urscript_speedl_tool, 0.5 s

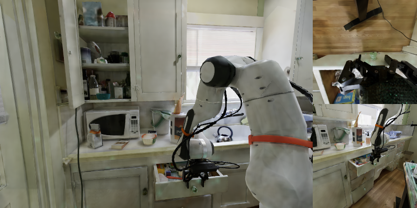R 221 575 679, 0 100 -6, -99 0 -11, 88. Camera 435, 0 11 99, 100 1 0

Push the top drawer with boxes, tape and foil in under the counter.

speedl(in_tool([0.001, -0.001, 0.000, 0.00, 0.00, 0.00]), a=5)
rq_move(0)
